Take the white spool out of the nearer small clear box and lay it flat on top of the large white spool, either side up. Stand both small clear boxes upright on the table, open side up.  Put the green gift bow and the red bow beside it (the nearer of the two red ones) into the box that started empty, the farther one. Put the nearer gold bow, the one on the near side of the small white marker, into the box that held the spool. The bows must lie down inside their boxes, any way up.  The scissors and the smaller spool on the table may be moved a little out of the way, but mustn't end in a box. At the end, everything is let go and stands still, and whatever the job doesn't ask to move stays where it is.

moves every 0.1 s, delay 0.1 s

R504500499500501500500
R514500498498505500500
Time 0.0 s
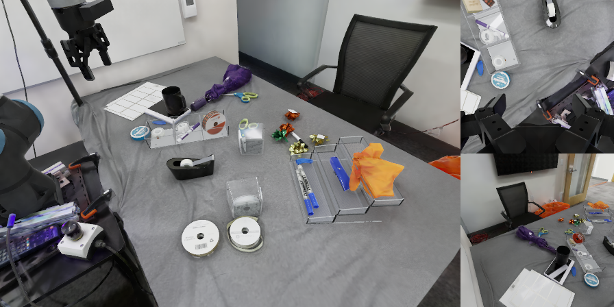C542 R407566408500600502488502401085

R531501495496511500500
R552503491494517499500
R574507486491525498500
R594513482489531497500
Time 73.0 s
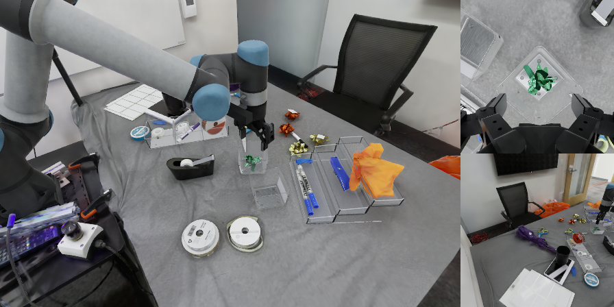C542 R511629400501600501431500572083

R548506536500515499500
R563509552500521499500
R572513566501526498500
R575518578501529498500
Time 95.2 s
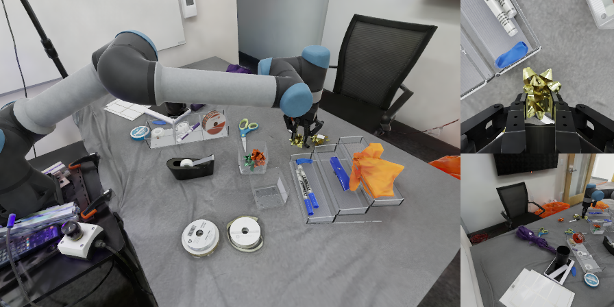C542 R553639417498600501414498551026

R503488500
R503490500
R503491500
R502493500
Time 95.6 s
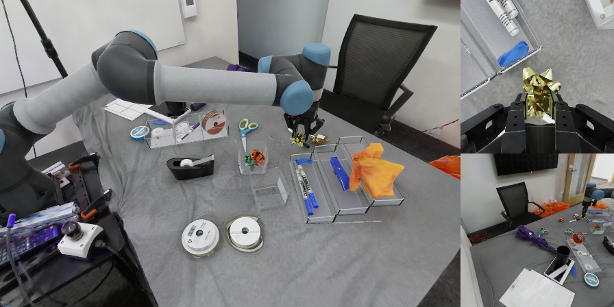C542 R553638417499600501414499551026

R502496500
R501498500
hold
hold
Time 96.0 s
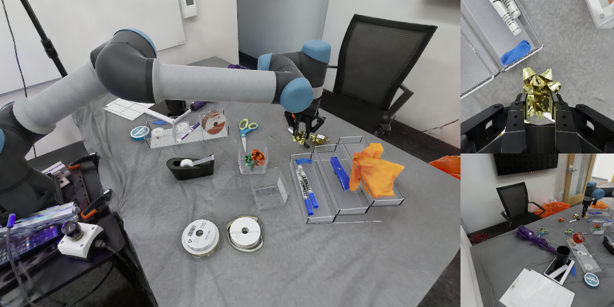C542 R554636417500600501414499551026

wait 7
R499500496
R496497484500501500490
R492492467
R485485448500502500490
R477479429500503500490
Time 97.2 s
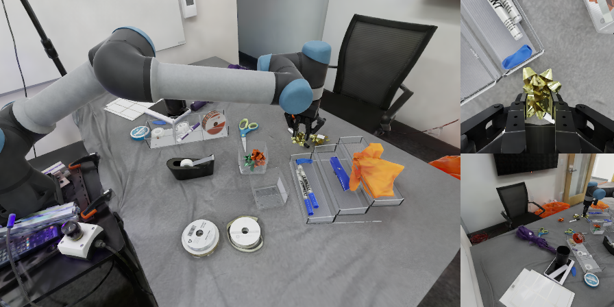C542 R553636413500600501414499552026

R466475415500504500490
R454474406500504499490
R443474403500504499490
R434476405500504499490
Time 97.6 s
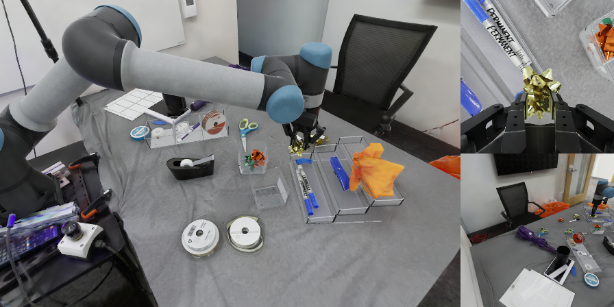C542 R544630393500600501416499554026

R429479412500504500490
R429483424500504500490
R436487438500503500490
R450491455
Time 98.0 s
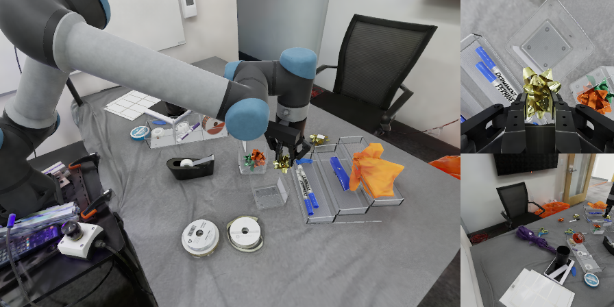C542 R526625371500600501418499557026

R466494471
R480496483
R489497491
R494498496
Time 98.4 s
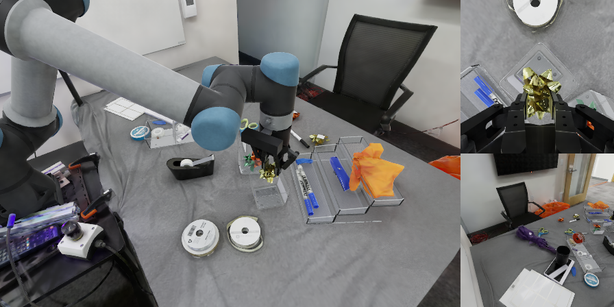C542 R520624366500600501418499557026

R497498498
R498498499
R499498499
hold
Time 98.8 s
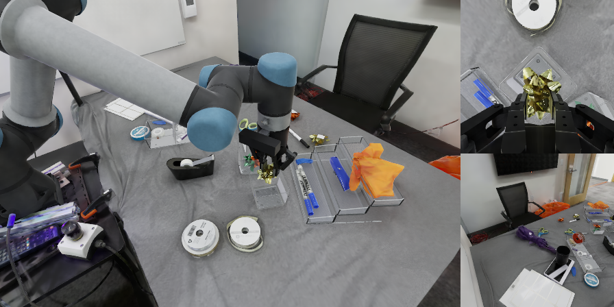C542 R519624365500600501418499557026

hold
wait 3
R501507500
R501513500
R501518500
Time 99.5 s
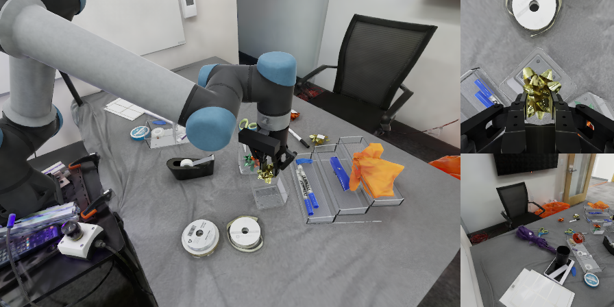C542 R520624365501600501418500558026

R500524500
R500527501
R499529501
R499526501
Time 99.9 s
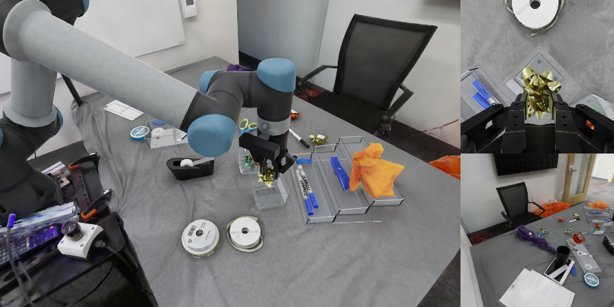C542 R520629365501600501418500558026

R499526501
R499527501
R499528501
R499529501
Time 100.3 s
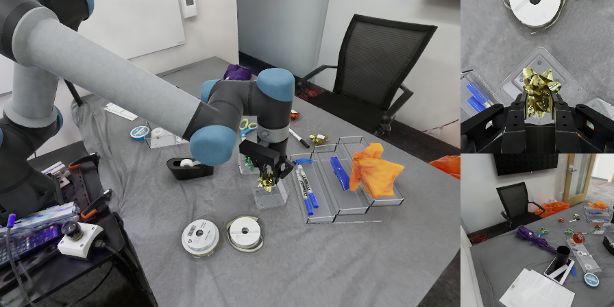C542 R520633365501600501418500558026

R499530501
R499530501
R499527501
R499523501
